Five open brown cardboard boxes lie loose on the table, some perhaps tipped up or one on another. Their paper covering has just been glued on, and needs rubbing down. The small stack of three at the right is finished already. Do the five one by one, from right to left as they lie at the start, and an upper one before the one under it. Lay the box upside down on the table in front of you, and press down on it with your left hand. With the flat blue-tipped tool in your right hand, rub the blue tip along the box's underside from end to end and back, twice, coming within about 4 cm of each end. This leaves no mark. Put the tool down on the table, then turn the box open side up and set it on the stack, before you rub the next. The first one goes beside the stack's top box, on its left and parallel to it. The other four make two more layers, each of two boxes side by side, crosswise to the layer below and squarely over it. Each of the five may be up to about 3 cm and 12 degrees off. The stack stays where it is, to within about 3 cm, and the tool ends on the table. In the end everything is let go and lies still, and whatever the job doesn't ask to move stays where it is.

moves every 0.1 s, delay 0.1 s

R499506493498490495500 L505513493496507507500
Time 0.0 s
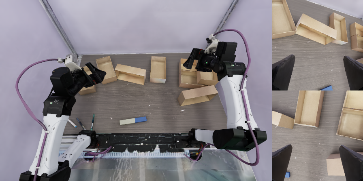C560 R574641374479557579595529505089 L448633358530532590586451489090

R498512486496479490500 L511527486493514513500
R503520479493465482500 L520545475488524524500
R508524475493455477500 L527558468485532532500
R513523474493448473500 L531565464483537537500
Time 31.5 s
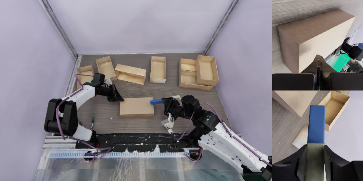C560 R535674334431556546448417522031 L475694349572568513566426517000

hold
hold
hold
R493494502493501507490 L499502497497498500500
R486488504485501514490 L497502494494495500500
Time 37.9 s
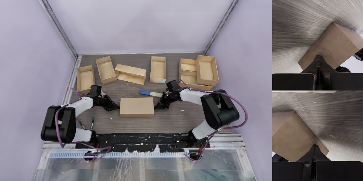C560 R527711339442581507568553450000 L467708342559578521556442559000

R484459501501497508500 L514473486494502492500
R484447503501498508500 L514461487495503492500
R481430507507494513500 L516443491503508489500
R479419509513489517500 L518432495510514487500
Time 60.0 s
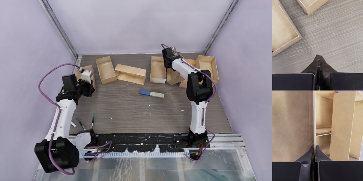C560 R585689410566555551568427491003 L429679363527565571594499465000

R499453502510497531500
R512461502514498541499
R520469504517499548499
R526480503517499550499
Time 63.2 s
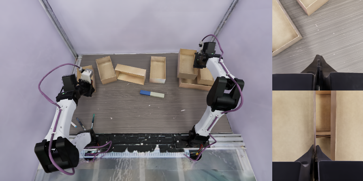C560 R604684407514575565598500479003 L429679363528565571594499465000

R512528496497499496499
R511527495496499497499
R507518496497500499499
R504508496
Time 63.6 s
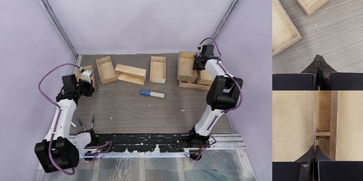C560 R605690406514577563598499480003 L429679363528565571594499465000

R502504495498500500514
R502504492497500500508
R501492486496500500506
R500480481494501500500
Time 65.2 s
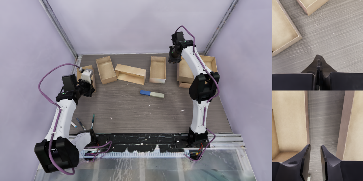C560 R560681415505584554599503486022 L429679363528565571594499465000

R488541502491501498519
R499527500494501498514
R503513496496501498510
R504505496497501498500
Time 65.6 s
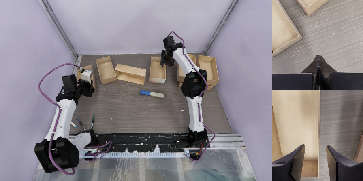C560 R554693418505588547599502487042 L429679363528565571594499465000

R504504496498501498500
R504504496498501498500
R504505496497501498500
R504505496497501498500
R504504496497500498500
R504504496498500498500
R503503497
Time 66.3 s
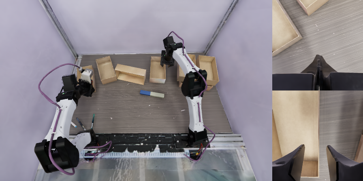C560 R554694418505588546599501486042 L429679363528565571594499465000

R503502498
R502502498
R501502498
R501502498
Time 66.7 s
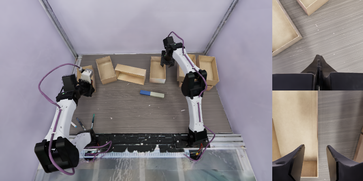C560 R555694418506589546599500486042 L429679363528565571594499465000

R501502498
R501502498
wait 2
R500498500
R500497501
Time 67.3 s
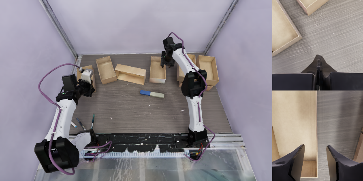C560 R555695417507589545599500486042 L429679363528565571594499465000

R500497501
R500497501
R500497501
R508494506505500492500
R516490512509501484500
R524486513514501472500
R526479514519501464500
R523477509520500462500
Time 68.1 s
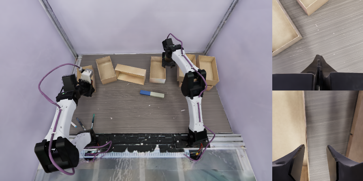C560 R560697418520586547598485486042 L429679363528565571594499465000

R523476508520500463500
R528484506516502472500
R532491505512503481500
R529496503507502491500
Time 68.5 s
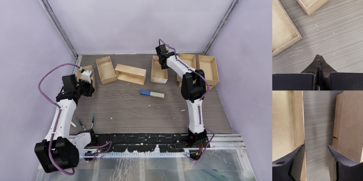C560 R563696417542569558589457487042 L429679363528565571594499465000

R523500502504500498500
R519497502
R516491502504500502500
R510486502504500503500
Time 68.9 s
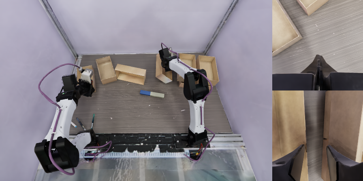C560 R571700415547567557586451487042 L429679363528565571594499465000

R508485501503500504500
R497490496499501510500
R486494491494502516500
R466492490489503528500
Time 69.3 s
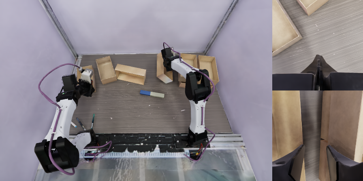C560 R573699414545569557588454487042 L429679363528565571594499465000

R449487494487504539500
R447490500488504540500
R451504497485503537500
R467516494486502526500
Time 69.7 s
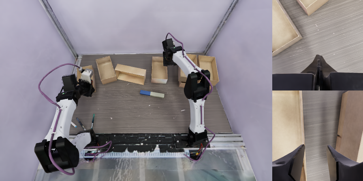C560 R561690418522581554597481487042 L429679363528565571594499465000

R478517497489501518500
R487512496493501511500
R491505499496501508500
R493501501498502506500
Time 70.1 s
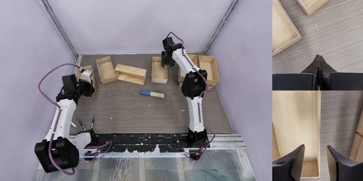C560 R556694417510588546599495488042 L429679363528565571594499465000

R495501502499502504500
R495503502499502504500
R496505501499502503500
R497505501499501503500
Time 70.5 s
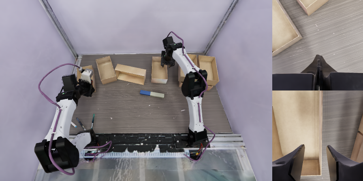C560 R555693417508589546599498487042 L429679363528565571594499465000

R498502502
R499499502
R500498502
hold
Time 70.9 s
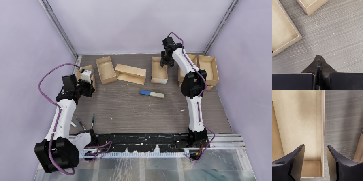C560 R554694417506589545599500487042 L429679363528565571594499465000

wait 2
R503500504501498500500 L501500500501502501500
R506501508502495501500 L503500500502504502500
R510512513503495501500 L505500500504506502500
R512524516504496500500 L508501500505508502500
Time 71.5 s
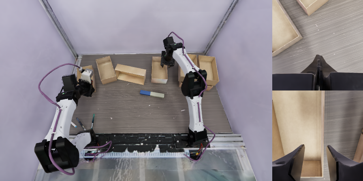C560 R555694418505589545599501487042 L429679363528565571593500464000

R509538515503498499500 L510502498507510503500
R504548511 L512502497508512503500
R500540508501499499494 L514501496510514504500
R499532505501499499494 L515502496511515504500
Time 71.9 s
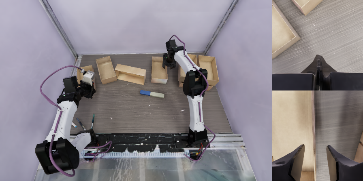C560 R559704420505589545599501487042 L431681361531564570591502458000

R499516503501499499491 L517504495512517505500
R499505502501499499495 L519506494512518506500
R500502501500499499485 L521506493513519506500
R500502500500499498488 L521506493513520506500
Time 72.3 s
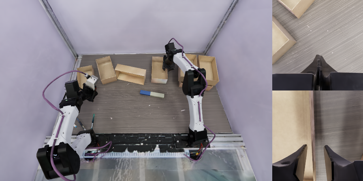C560 R559708420505589545599501487032 L434684358539560570584509446000

R501497495498499498471 L521507492513520506500
R502492491496498498479 L521507492513520506500
R499473487495495498488 L521508492513520506500
R497456485494491498500 L521507491514520506500
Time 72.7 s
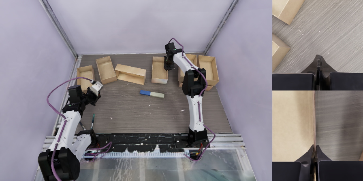C560 R559708419505590543599500487002 L439688355547556568573518434000

R489437480497481499500 L521507491514520505500
R482429472498472500500 L522508491514520505500
R475431453496461500499 L522508491513520505500
R468423440496452501499 L521508491513520506500
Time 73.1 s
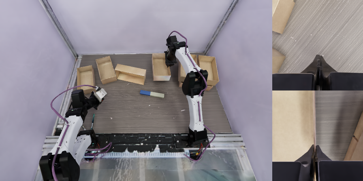C560 R558694416501591540600499500003 L444692351556552565561528425000

R462410435500447503499 L521508490513520505500
R460404435504445504499 L520508490513520505500
R455417438506447505499 L520509490512519505500
R452436439505448504499 L520509490511518504500
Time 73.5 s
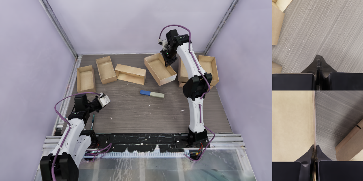C560 R548673402482592535590501543003 L449696348564549559546537419000

R443463443506451504499 L519508490510517504500
R436480449507453504499 L517508490509516503500
R429496447507456505499 L514507492507513503500
R424501450509457508499 L511507492505510503500
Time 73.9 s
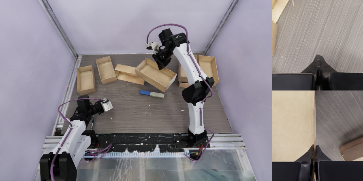C560 R532665386467592523563502578003 L452700345569548553533545417000

R421508450509459509499 L510508492504509502500
R420511449509460509499 L510508492503508501500
R424516454508463509499 L509508492502508501500
R429521458507467509499 L510506493502507501500
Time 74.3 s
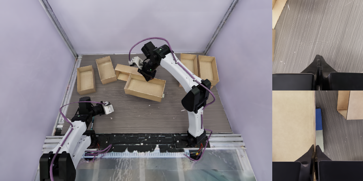C560 R510672369459591509528503596003 L454702344571548551526549417000

R448527471506476509499 L508505494501506500500
R464533483506485507499 L507504494501505500500
R480541493505492506499 L505504495500504499500
R487543500505496507499 L505503495500504499500
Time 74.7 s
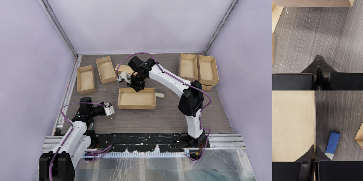C560 R496686358457590500505503600003 L455702343573548549523551417000

R490539501505497507499 L505504495499503499500
R491534501505497507499 L505503495500503499500
R492521501504497506499 L504503496
R494513499503497505499 L503501498
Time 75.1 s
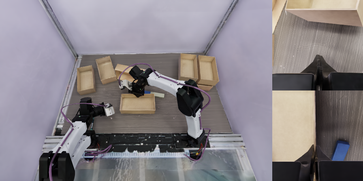C560 R497702357458591499505503600003 L456702342573548548522551417000

R494505499502497504499 L502500499
R496502498502497504499
R496500497501497503499
R497500496501497503499
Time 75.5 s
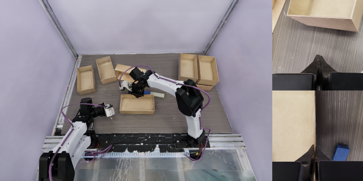C560 R496704358456590501505502600003 L456703342574547547521551416000

R497499496501497502499
R497499496501497502499
R498498496500497502499
R497497496500497502499
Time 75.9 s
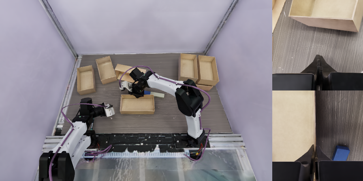C560 R496705358456590501504501600003 L456703342574547547521551416000

R497495497500498502499
R497495498
R498495498
R498496498
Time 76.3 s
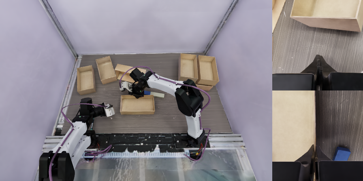C560 R496705357455589500503502600003 L456703342574547547521551416000

R499496498
R499496499
R500498500
hold
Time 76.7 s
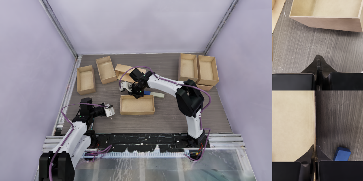C560 R495704357454589500502501600003 L456703342574547547521551416000

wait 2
R500504503502501499499 L501500501503502501500
R499508506504502499499 L503499502506504502500
R499513506505502498499 L506499502509508503500
R499517505505502496499 L508499502512510503500
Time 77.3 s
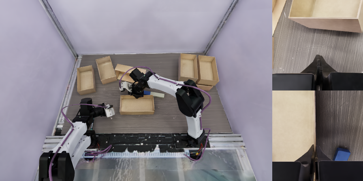C560 R495705357454589500502500600003 L457703342575547547519553417000

R500515505505502496499 L510499503515513504500
R500513505504502496499 L512499503518515505500
R503511503501502497499 L515498503521517506500
R504508502499501497499 L515498503522518507500
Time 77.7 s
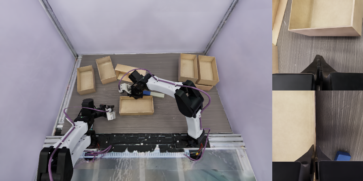C560 R494706357454589503501497600003 L459704342578545543507562422000

R507504499498501496527 L513499504521516507500
R510501497497501495527 L510500506519514507500
R512485499499499496523 L509499505517512506500
R512469501501497497500 L509500503515511505500
